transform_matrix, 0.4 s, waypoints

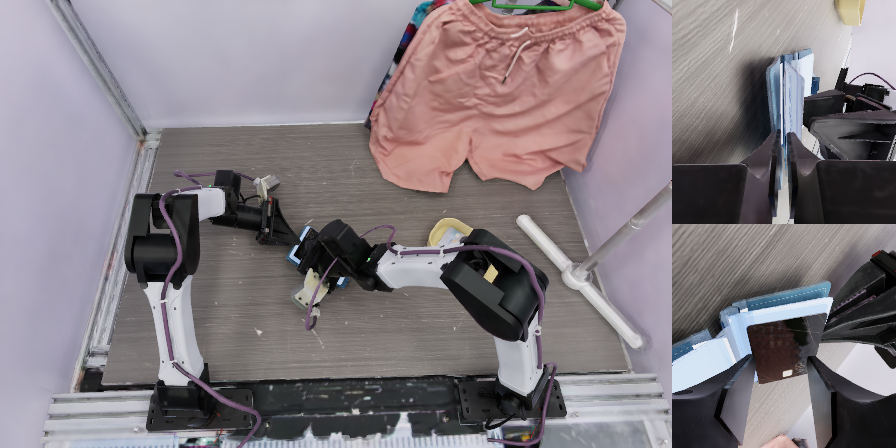R 330 79 36, 34 63 -70, 34 61 71, 43. L 362 124 34, -1 -93 -38, -14 -37 92, 5. Camera -94 29 904, 49 0 -87, -3 -100 -1
right matrix: -0.878 0.340 0.336 0.330 0.478 0.611 0.631 0.079 0.009 0.715 -0.699 0.036; gripper: 0.043
left matrix: 0.990 -0.143 -0.006 0.362 -0.059 -0.374 -0.926 0.124 0.130 0.917 -0.378 0.034; gripper: 0.005

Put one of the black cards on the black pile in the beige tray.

right matrix: -0.877 0.319 0.358 0.329 0.480 0.572 0.666 0.077 0.008 0.756 -0.654 0.040; gripper: 0.038
left matrix: 0.989 -0.149 -0.013 0.361 -0.068 -0.375 -0.925 0.121 0.133 0.915 -0.381 0.034; gripper: 0.000
